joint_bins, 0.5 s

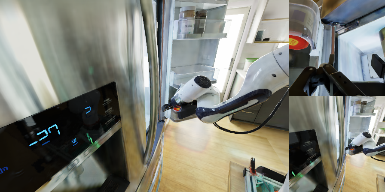R joints -5 -8 -15 -140 -46 171 50, 580 -177 185, 58 -32 -75, 47 88 -1, 65. Camera 322 455 607, 52 -74 -43, -82 -57 -3

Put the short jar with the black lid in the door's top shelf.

102 109 132 111 89 131 163 188
